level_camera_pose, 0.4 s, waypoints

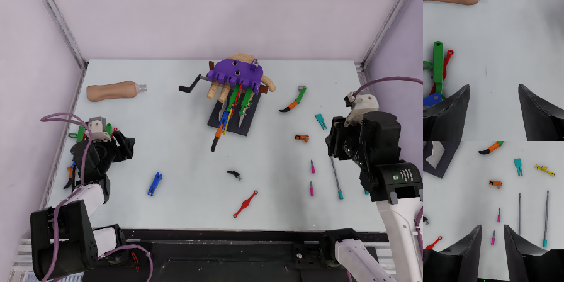R 308 690 411, -6 55 83, 100 0 7, 27. L -301 861 511, 15 29 95, 96 -26 -7, 62. Camera 958, -1 86 51, 100 1 0
R577673353494555583600500507027 L425715378515529595596474493062

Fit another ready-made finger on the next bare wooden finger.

R577673353494555583600500507028 L404730366510532594599503489062
